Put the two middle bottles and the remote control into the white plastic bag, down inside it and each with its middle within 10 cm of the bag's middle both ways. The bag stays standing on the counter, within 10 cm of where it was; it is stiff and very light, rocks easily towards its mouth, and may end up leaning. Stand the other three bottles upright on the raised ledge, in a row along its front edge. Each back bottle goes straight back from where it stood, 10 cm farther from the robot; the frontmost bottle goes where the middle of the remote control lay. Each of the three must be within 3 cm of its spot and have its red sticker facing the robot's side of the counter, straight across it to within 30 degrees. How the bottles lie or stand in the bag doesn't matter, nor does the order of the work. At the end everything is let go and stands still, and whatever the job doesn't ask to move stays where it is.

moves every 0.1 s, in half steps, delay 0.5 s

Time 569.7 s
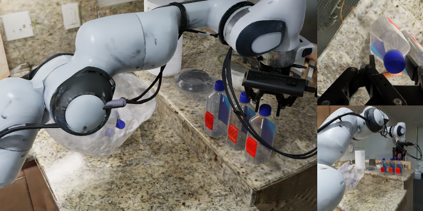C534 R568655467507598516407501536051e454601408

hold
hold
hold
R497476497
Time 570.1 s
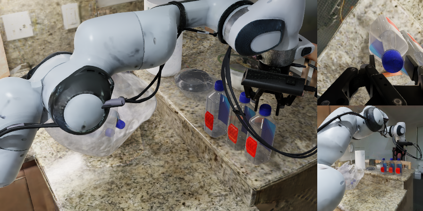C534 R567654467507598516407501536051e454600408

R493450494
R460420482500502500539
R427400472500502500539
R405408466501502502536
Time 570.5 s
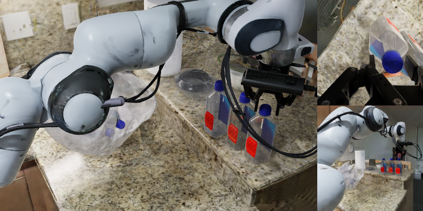C534 R567654467508599515407502536051e453600407

R394428464500504504526
R398452465500504506517
R411472468499504507507
R435488475500504504500
R450492480500506504500
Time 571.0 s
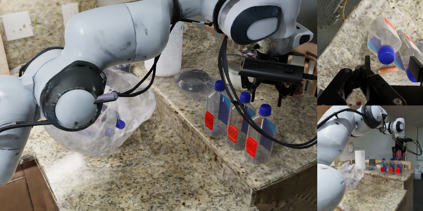C534 R564644465510598516407504535067e449596405

R461494484499506503500
R469492487
R473490492
R476488495
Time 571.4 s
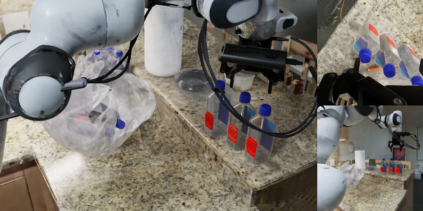C534 R552635461509598516406503535089e439586400

R481488495
R482490494
R483490496502506499500
R488492496502506499500
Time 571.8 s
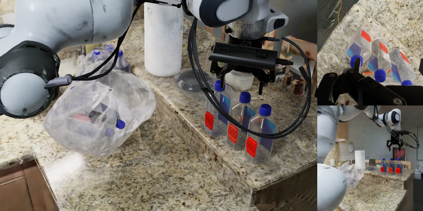C534 R546634458508599515406502535089e434583397

R491492499
R496494502
R499496503
R502498504
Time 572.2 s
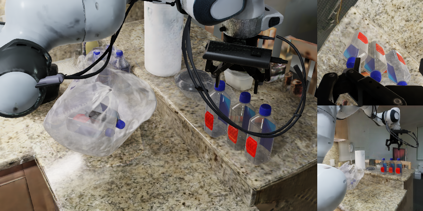C534 R542633457507599515406502534089e431581395

R503498503
R502496504
R501496502
hold
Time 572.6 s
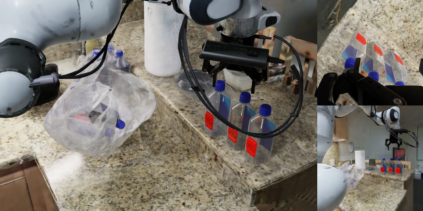C534 R541632457507599515406502535089e429580394

hold
hold
hold
hold
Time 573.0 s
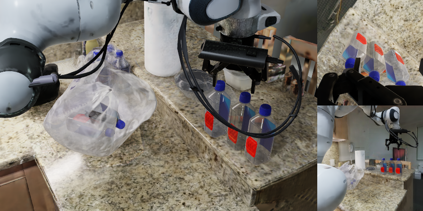C534 R541632457508599515407502536089e429580394

hold
hold
hold
hold
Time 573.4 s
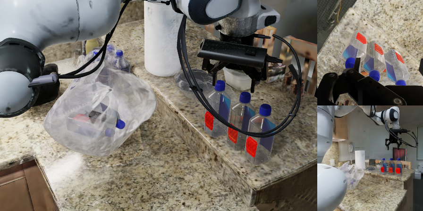C534 R541632457508599515407502537089e429580394

hold
hold
hold
hold
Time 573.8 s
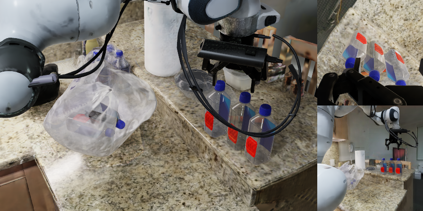C534 R541632457508599515407502537089e429580394

hold
hold
hold
hold
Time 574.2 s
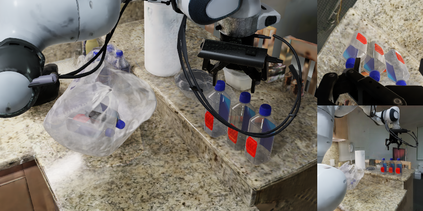C534 R541632457508599515407502537089e429580394

done
